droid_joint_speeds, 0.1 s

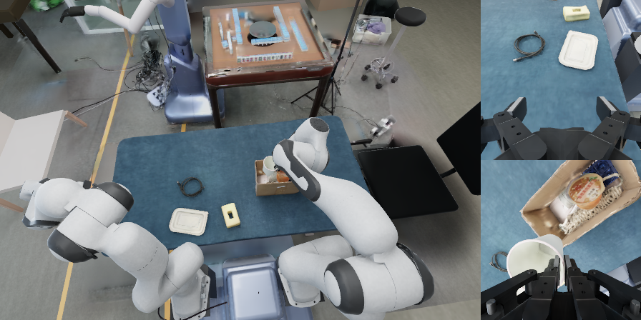R joints 10 -32 -10 -151 14 123 -8, 386 -198 301, 7 29 -95, -67 -69 -26, 5. L joints 36 19 19 -112 -30 89 111, 348 547 197, 1 -71 -71, -100 -2 0, 85. Camera -101 -3 1233, 50 -3 -86, -11 -99 -3

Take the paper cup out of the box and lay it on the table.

[0.00, -0.01, 0.00, -0.02, 0.00, 0.00, 0.00, 0.94, 0.00, 0.00, 0.00, 0.00, 0.00, 0.00, 0.00, 0.00]
